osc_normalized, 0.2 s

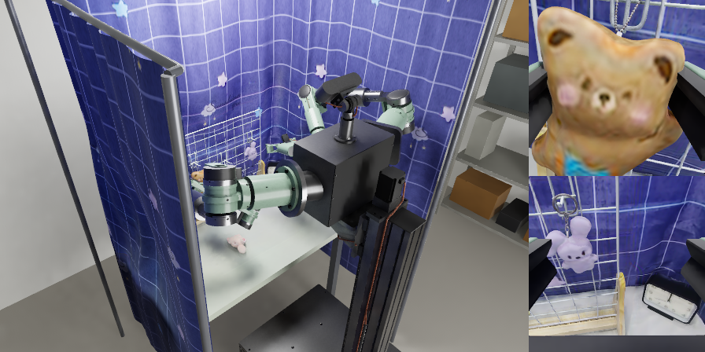R 478 -194 374, 93 -17 -33, -18 -98 1, 75. L 585 152 288, 99 14 -4, 14 -98 11, 62. Camera -684 852 1265, 63 -53 -56, -65 -76 0

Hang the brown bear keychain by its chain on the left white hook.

[0.000, 0.000, 0.000, 0.000, 0.000, 0.000, -1.00, 0.010, -0.001, -0.007, 0.000, 0.000, 0.000, -0.33]
